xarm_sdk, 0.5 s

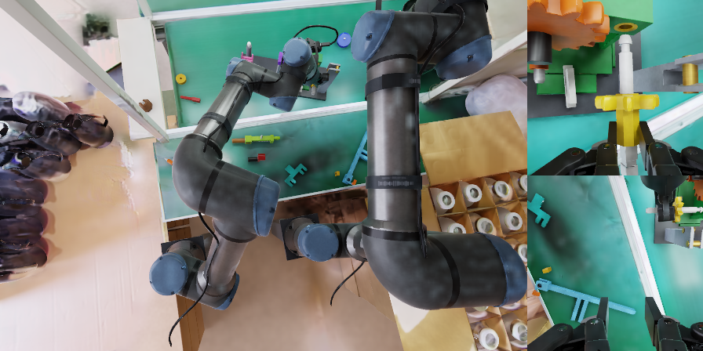R 458 -446 379, 0 1 -100, 95 -31 0, 33. L 581 -373 121, 12 -46 -88, -29 -86 41, 20. Camera 140 -14 994, 13 -11 -99, -18 -98 8
right.set_servo_cartesian([458.1, -445.9, 378.9, -179.8, -0.6, 72.0])
right.set_gripper_position(323)
left.set_servo_cartesian([581.3, -373.0, 121.3, 155.3, -13.7, -12.6])
left.set_gripper_position(196)

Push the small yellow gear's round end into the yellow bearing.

right.set_servo_cartesian([458.1, -445.9, 379.0, -179.9, -0.7, 72.0])
right.set_gripper_position(324)
left.set_servo_cartesian([585.7, -375.1, 121.0, 155.9, -13.7, -12.7])
left.set_gripper_position(1)
